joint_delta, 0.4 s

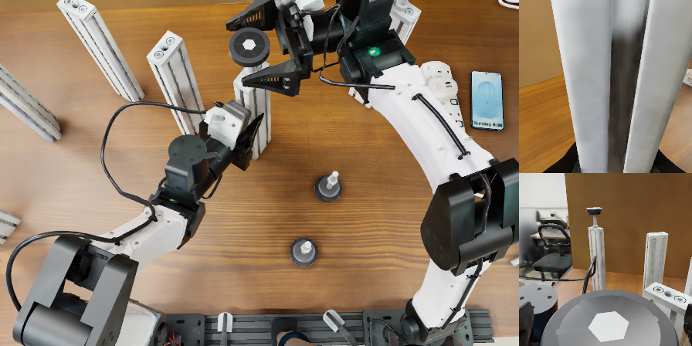R joints 19 113 96 13 -85 -1, 386 60 371, -23 97 0, 97 23 -3, 94. L joints -22 89 29 48 13 2, 381 50 179, 79 -58 -19, -59 -81 1, 30. Camera 28 32 911, 31 1 -95, -2 -100 -2

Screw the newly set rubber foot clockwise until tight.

R494502496519483503501 L500500500500500500483
